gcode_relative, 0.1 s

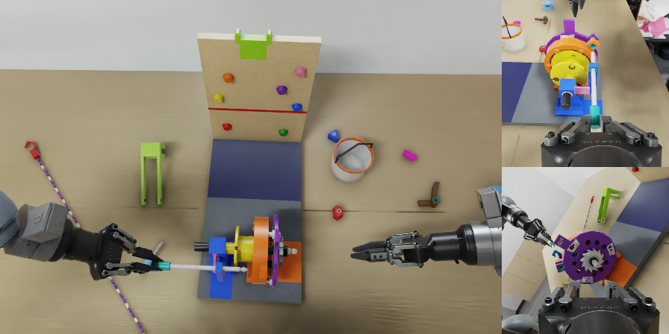R 354 -195 153, 2 93 -37, 52 -32 -79, 35. L 330 170 159, -5 -70 -71, -100 4 3, 15. Camera 152 1 913, 45 0 -90, 0 -100 0

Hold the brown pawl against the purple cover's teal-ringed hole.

T1 G91 G1 X0.0 Y0.0 Z0.0 A0.0 B0.0 C0.0 S35.7
T2 G91 G1 X0.1 Y-1.2 Z0.0 A0.0 B0.0 C0.0 S0.0
